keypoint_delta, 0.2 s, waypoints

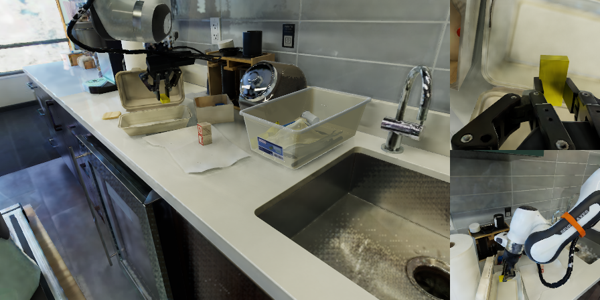R -223 264 931, -11 95 27, -89 3 -46, 27. Camera 370, -2 46 89, 100 5 0

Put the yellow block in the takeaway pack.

R473533477484500489529497521
